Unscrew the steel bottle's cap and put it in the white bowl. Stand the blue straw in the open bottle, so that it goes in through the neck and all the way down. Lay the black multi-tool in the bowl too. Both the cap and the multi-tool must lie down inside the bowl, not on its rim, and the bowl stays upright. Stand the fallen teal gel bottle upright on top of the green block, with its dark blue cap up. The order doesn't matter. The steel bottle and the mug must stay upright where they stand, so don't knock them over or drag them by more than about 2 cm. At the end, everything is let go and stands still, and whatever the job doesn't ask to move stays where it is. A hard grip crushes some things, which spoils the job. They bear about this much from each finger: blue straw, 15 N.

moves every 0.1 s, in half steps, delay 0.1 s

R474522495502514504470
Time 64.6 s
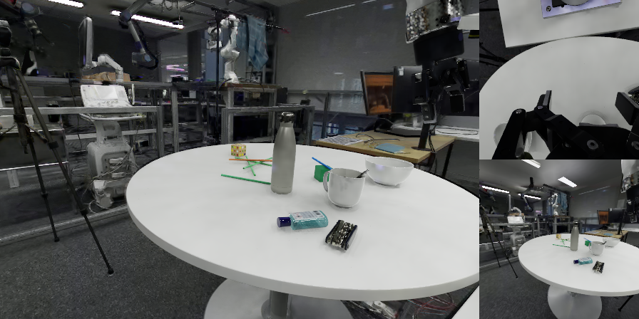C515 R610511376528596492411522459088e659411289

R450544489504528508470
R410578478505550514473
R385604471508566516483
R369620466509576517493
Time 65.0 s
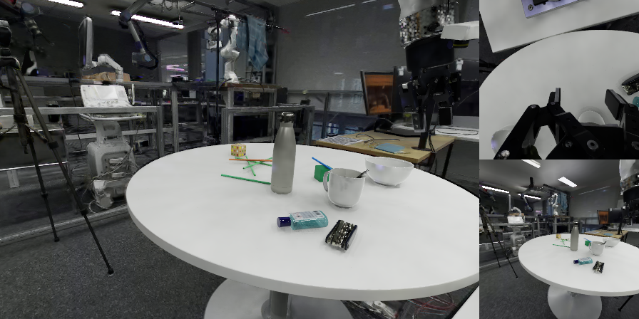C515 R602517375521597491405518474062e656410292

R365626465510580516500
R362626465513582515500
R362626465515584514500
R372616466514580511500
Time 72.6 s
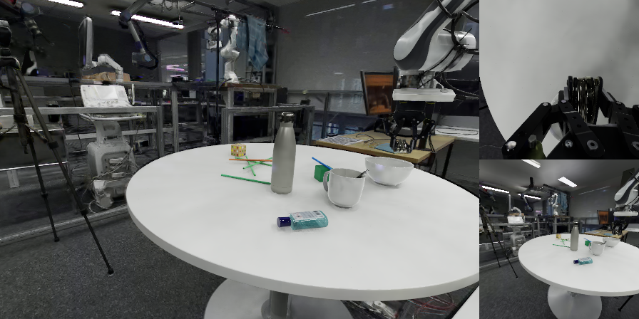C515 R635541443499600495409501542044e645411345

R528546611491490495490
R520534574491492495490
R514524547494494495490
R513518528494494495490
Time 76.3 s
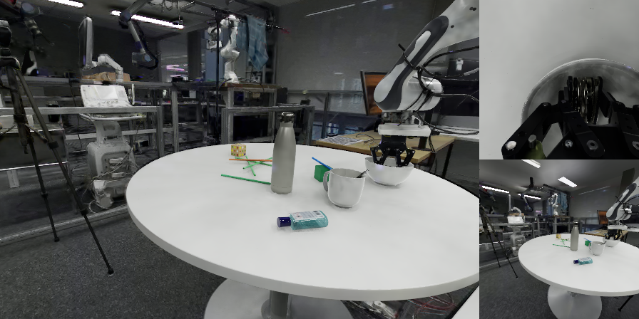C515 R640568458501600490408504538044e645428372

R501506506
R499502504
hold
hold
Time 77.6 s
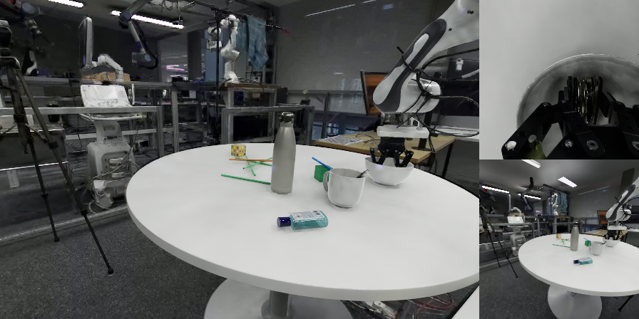C515 R640569459500600491407504538044e645429373

R500498497500500500510
hold
R501470496
R501442496
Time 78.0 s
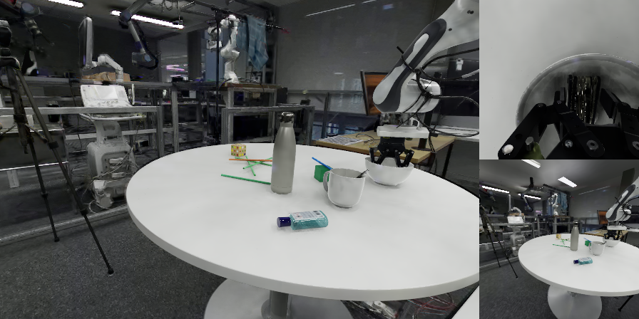C515 R640569459500600491407504538053e645429372

R499396494
R497360490
R480334484497496500500
R460324479500492500500
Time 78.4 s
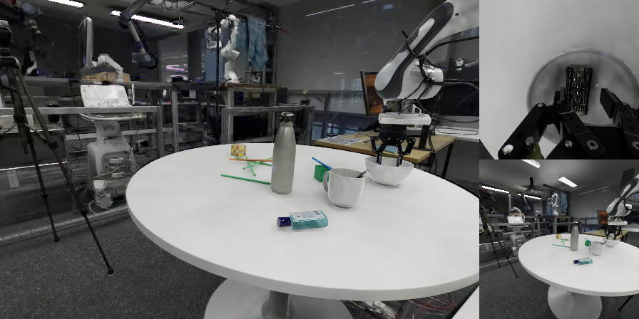C515 R639556460501600492407504538053e644424367

R443324476500488500500
R431328471500484500500
R428332472500484500500
R431336474500482500500
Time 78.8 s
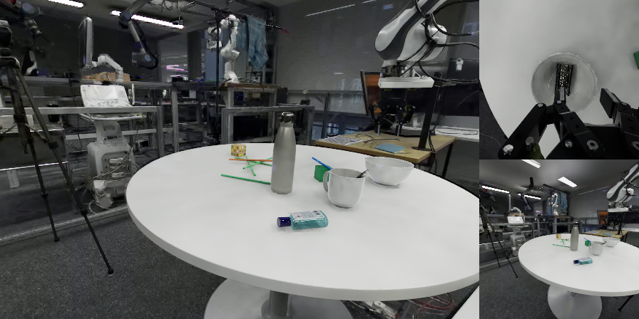C515 R631528458501600493405503532053e643415353

R433336478500482500500
R436338481498484499500
R434338484498484499500
R433340485500482500500
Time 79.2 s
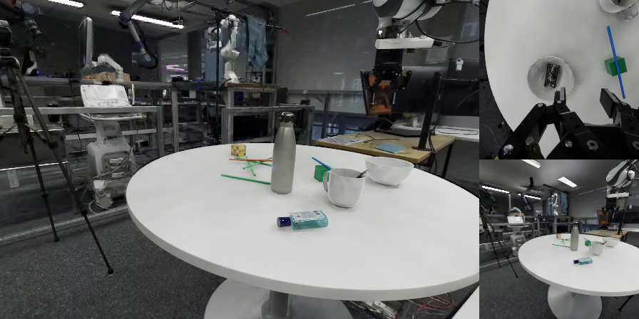C515 R620502455501600494403503524053e642410343

R423344488500480500500
R416350487500478500500
R396364484500476500500
R381378483500472500500
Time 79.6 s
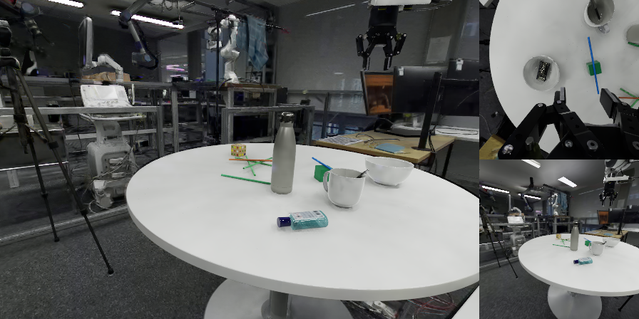C515 R608477451501600496401502514053e640409339

R358418480500468500500
R342452481500464500500
R337510484500464500500
R339554488500464500500
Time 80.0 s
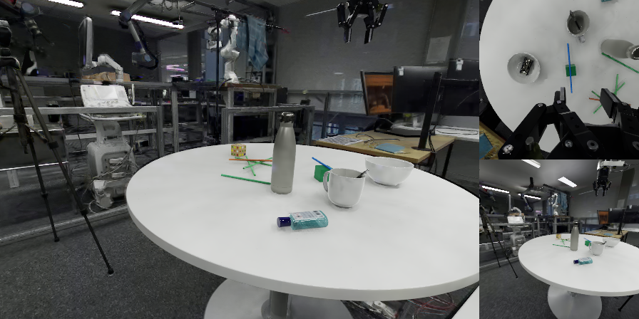C515 R586462445501600498400500497053e637410339

R352594491498468499500
R358616496503470500500
R370634497503472500500
R378646493503472500500
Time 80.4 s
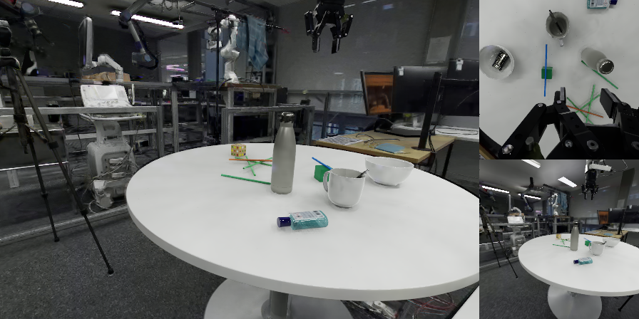C515 R563473440501600498402500480053e631412343

R395640491503476500500
R407632493504478501500
R428604497503484502500
R446582501503486502500
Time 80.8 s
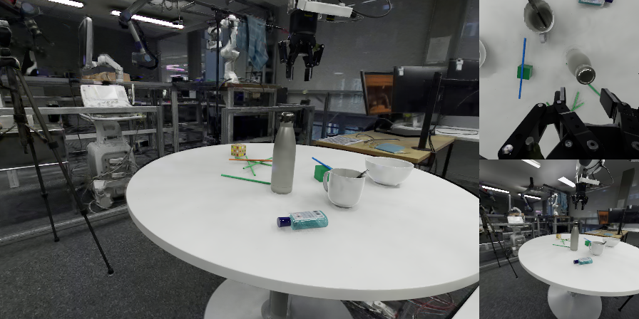C515 R546492437501600498405500468053e625416348

R471550505503492502500
R485528509
R495514509
R498510509
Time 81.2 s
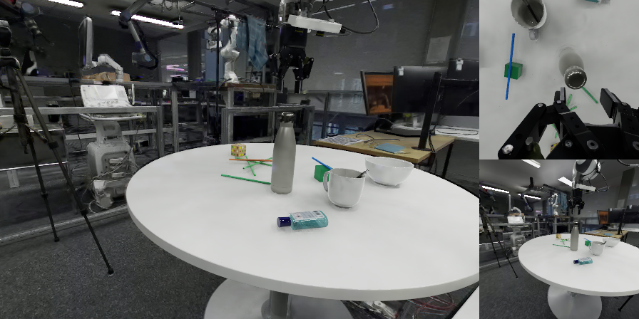C515 R541499436500600499406499465053e623417350

R499510507
R499510507
R501510506
R500510503
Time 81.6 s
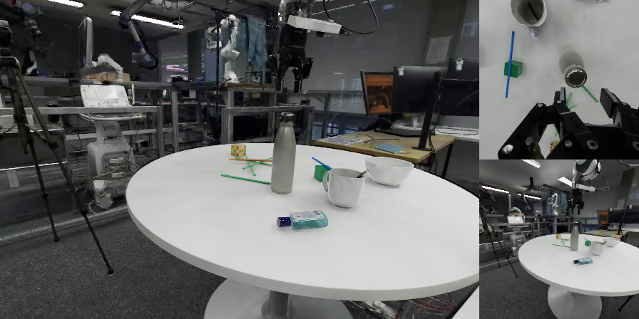C515 R540500437500600500407500464053e623417350

R500508503
R500504503
hold
hold
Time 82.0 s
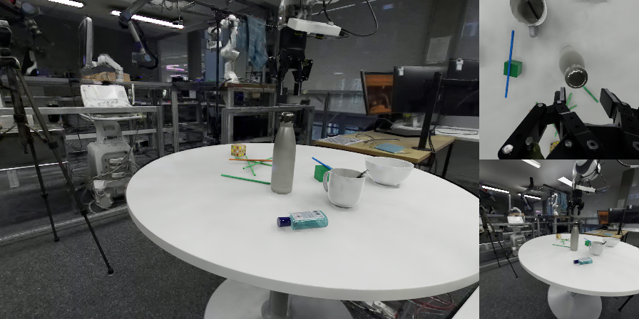C515 R540501437500600500407500464053e623418351

hold
hold
hold
R501518498500500500514
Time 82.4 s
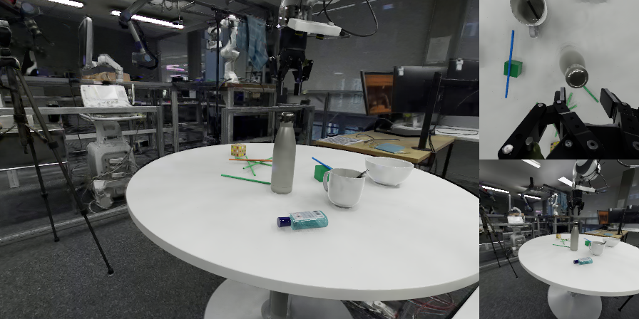C515 R541501437500600500407500464053e623418351

R502538497500500500514
R505570494498500499512
R508596493
R507590495
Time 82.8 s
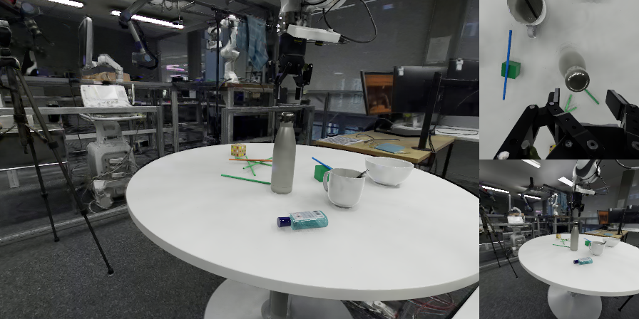C515 R540506437499600500407499464068e623418351

R505574497
R506544499
R506522499
R506506499
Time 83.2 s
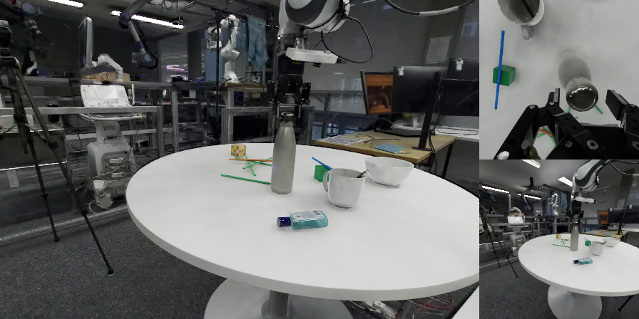C515 R540518436500600499407499463068e622420354

R506498499
R506498499
R507498501
R506498499
R506498499
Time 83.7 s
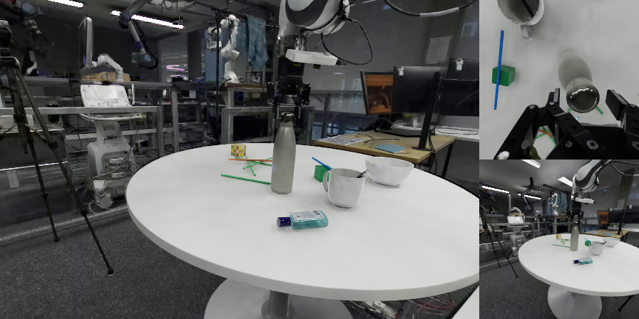C515 R540519436500600499407499463068e622420354

R504498498
R502496497
R501496496
R501496496
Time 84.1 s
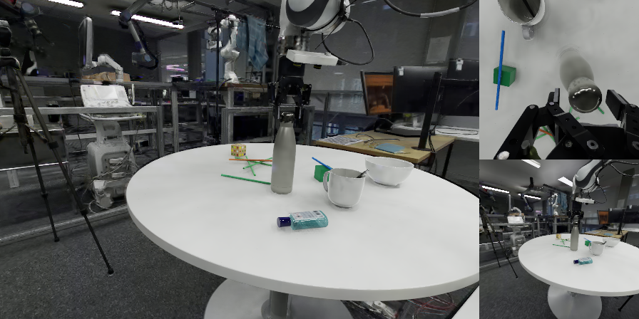C515 R541519437500600499407499464068e622420354

R500498497
hold
hold
hold
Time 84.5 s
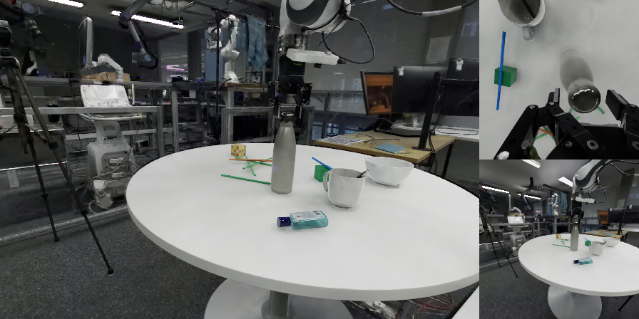C515 R541518436500600499407500464068e622419353

hold
R500500500500500500460
R500500500500500500460
R500500500500500500460
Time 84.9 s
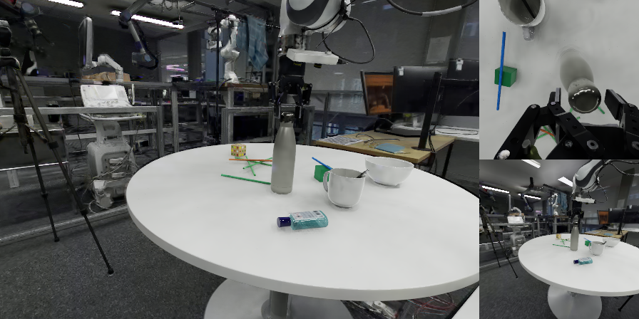C515 R541518436500600499407500464060e622419353

R500500500500500500460
R500500500500500500460
R500500500500500500460
R500504500500500500460
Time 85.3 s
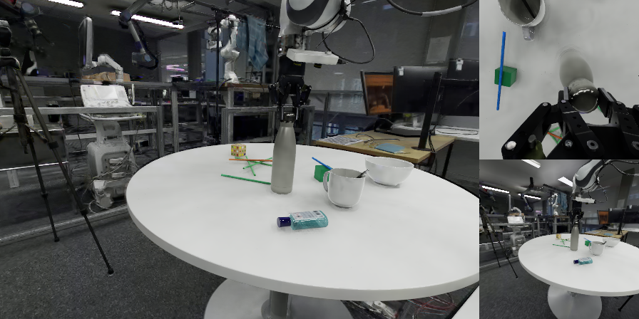C515 R541518436500600499407500464044e622419353

R500510500
R500510500500480500490
R500510500500462500490
R500510500500424500490
R500510500500398500490
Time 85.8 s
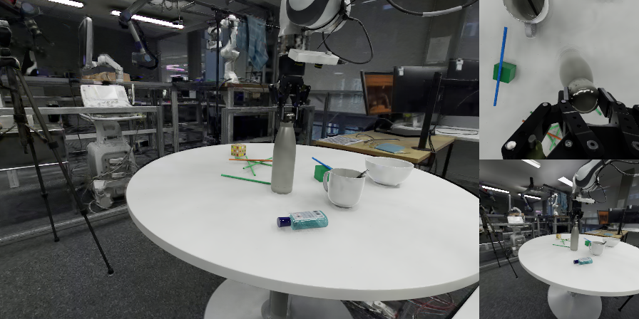C515 R541518436500600500411500455044e622419353

R500510500499380502490
R502510501497372500490
R502510501497368500490
R500510500496366502490
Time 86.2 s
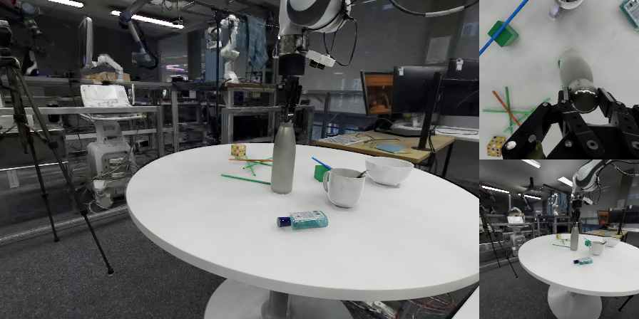C515 R541518436501600501450502413044e623419354

R499510502496366502490
R498508503496366502490
R498508503494366501490
R498508503494366501490
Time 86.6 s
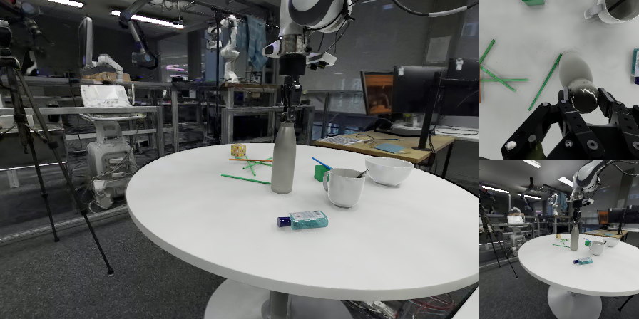C515 R542518436501600502515501401044e624419354

R498506503494366501490
R498506503494366501490
R498506506494386501490
R498506506494406501490
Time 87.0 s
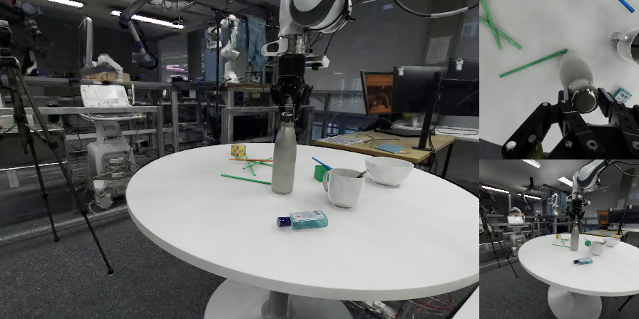C515 R541518436501600502573501432044e625419356

R496498505494440501490
R498490503493464502490
R498480503493482502490
R499472504493490502490
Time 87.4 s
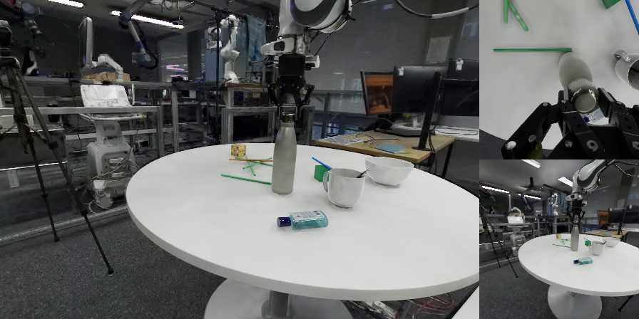C515 R541518436501600502590500456044e626420356

R496472505493492502490
R496476505493494502490
R498480503495496503490
R498484503495496503490
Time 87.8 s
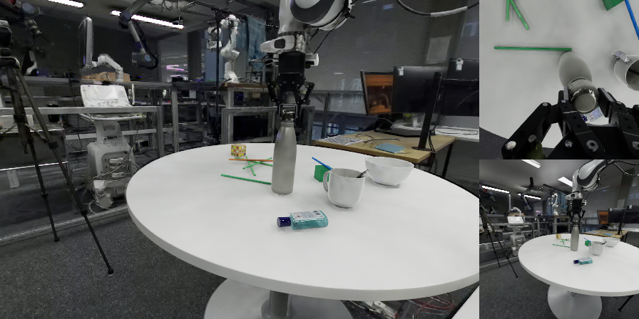C515 R541516436501600502591500458044e626420356

R498484503495496503490
R498484503495496503490
R498486503496498502490
R496492502
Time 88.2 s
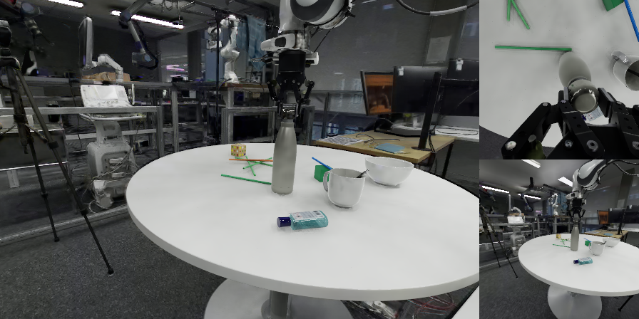C515 R542515436501600502591500459044e627420356

R496498499
R496502499
R496504499
R496506502
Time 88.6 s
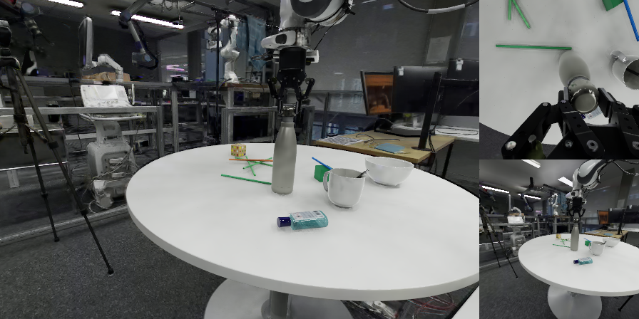C515 R541514436500600501591500459044e627420356

R496504502
R499504502
R499500502
hold
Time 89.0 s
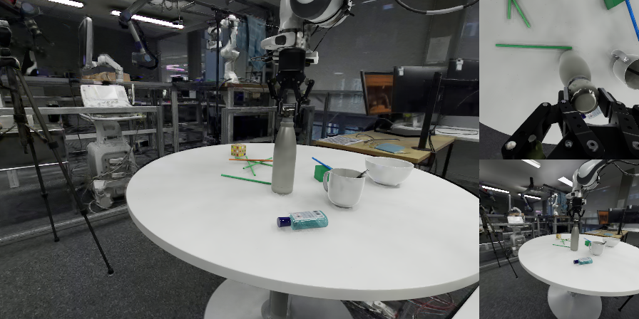C515 R541514436500600500591500459044e627420357

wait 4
R501480498
R501460498
R535444510500516500490
R574436522500534500490
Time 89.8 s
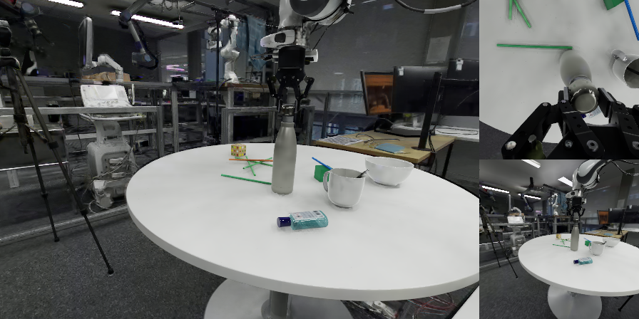C515 R541512437500600500591500459044e627420357

R626452537500558500490
R661472547501574498490
R679508547502582497490
R686536539502586497490
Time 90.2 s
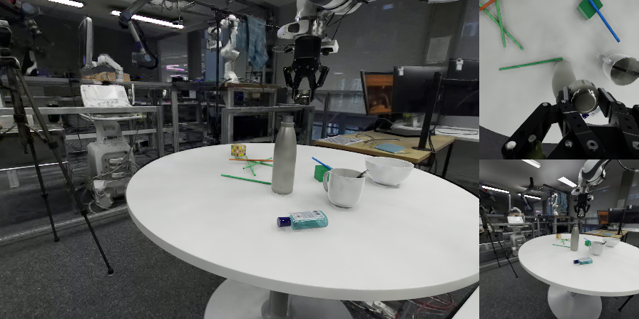C515 R556505444499600498578500437044e632417354

R677562534502586497490
R668576532504584498490
R661586532506582499490
R656590531507580498490
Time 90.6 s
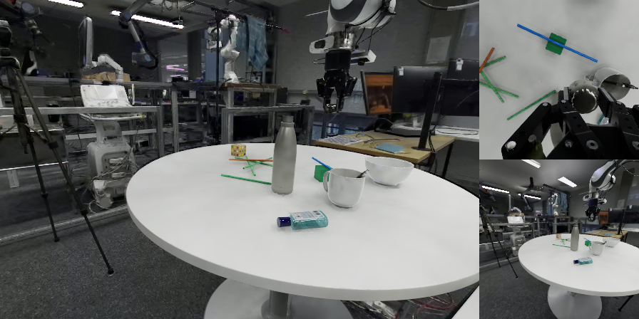C515 R583513452500600497546497411044e637415352

R653594531507578498490
R648596532506578499490
R642602535506576499490
R640608539506576499490
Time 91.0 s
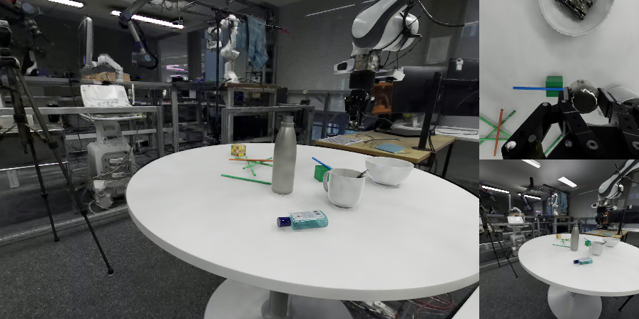C515 R606527458500600498509498400044e642416355

R626604537504570501490
R614598536503564500490
R587578528503550500490
R566560523504540498490
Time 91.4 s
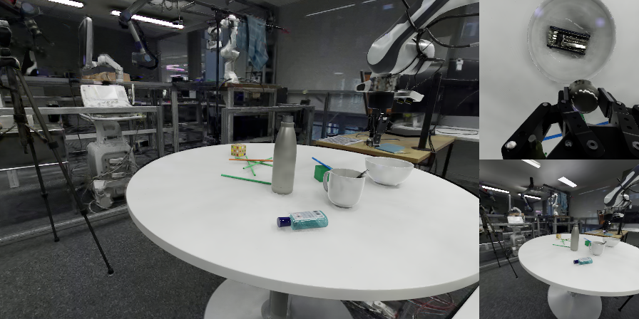C515 R627542464500600498476498403044e646420362

R534532519506526499490
R515514514506516499490
R503502510506510499490
R501498508506506499490
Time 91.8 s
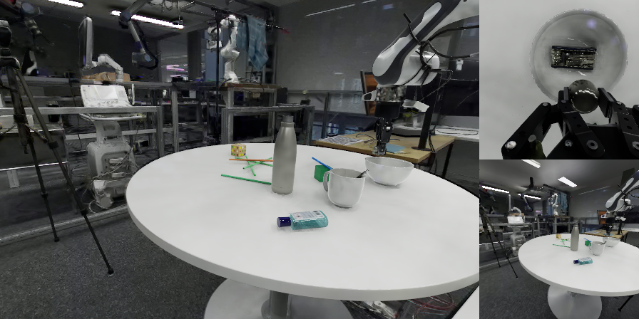C515 R633548465500600498465498406044e648422365

R501498506504506498490
hold
hold
hold
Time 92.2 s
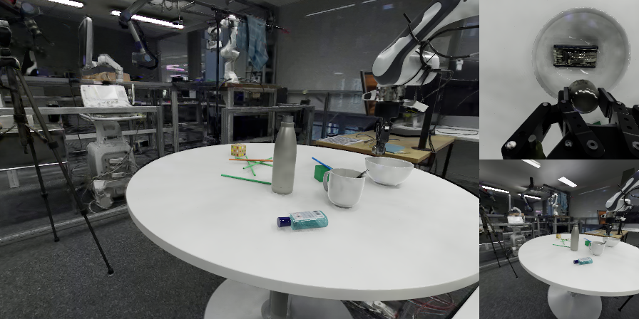C515 R632548467499600499462499408044e647422365

hold
R502502497
R502500497
R502500497
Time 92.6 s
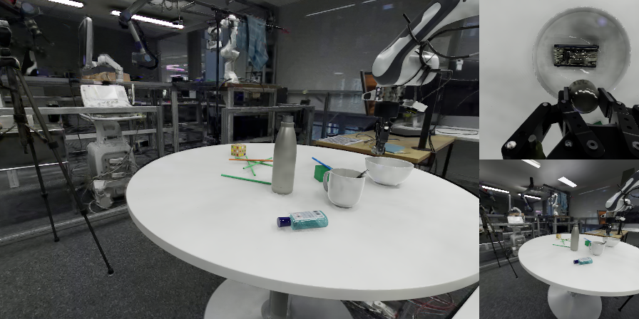C515 R632548467500600500462500408044e647422365

R502500497
R504520498
R506538499
R503568500
R500594503
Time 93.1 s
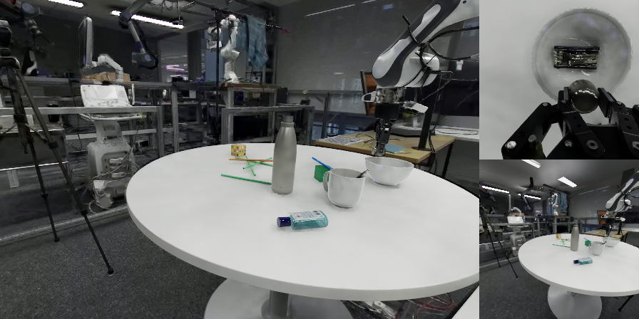C515 R633550466500600500462500408044e647423366

R499588504
R499572504
R499546507
R498524509
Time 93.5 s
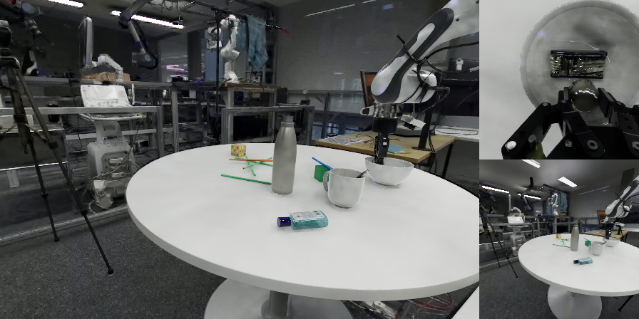C515 R633562466500600500462500408044e647427371

R500510510
R500502510
R500502510
R500502510
R500502510
R498502509
R499502507
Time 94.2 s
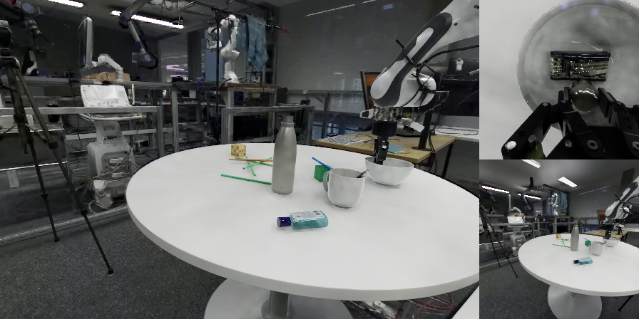C515 R633563466500600500462500408044e647428372

R499504504
hold
hold
hold
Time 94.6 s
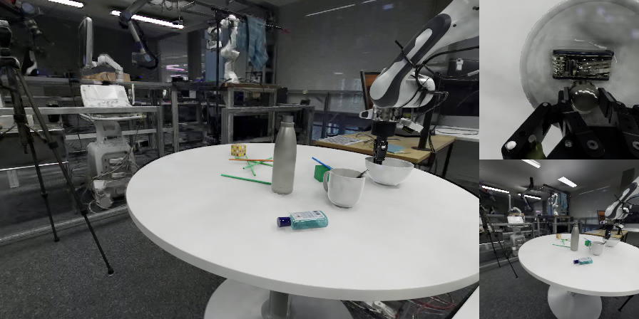C515 R633564467500600500462500408044e647429373

hold
hold
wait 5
R500498497500500500514
R501496498500500500510
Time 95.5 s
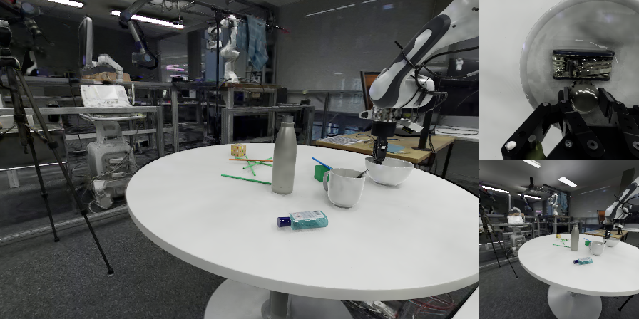C515 R633564467500600500462500408044e647429373

R501496498500500500510
hold
R500470497
R500444497
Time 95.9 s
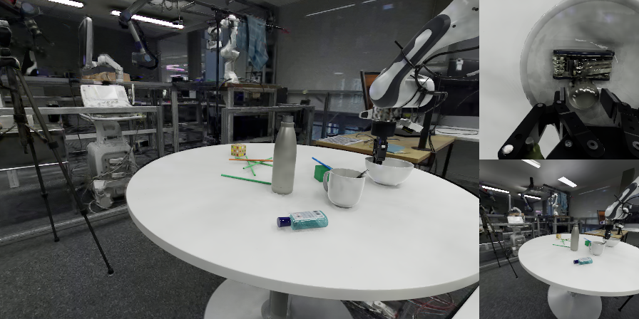C515 R633564467500600500462500408054e647429373

R483406505500510500500
R467378513500518503500
R423382531500542503500
R387400546502562504500
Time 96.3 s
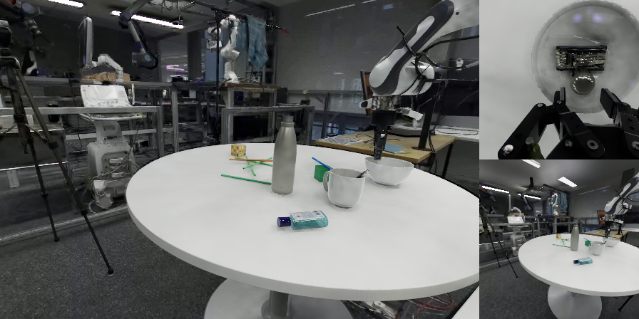C515 R632552469502600500456501410054e646426369

R356434560499578504500
R343466570499586504500
R343500580499592504500
R346526590498594506500
